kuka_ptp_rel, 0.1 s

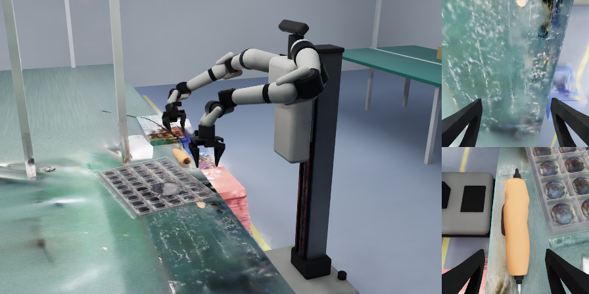R joints -14 78 -23 -75 32 -36 -85, 366 -397 119, 0 71 -71, 100 1 0, 58. L joints -61 60 -68 -121 -20 52 -78, 426 217 196, 7 17 -98, -100 2 -6, 66. Camera 916 1698 826, -32 -88 -34, -94 34 0

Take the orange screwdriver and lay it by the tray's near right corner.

R: PTP_REL {A1 -0.02, A2 -0.04, A3 -0.02, A4 0.00, A5 -0.01, A6 0.06, A7 -0.03}
R: GRIP(57.5)
L: GRIP(66.9)
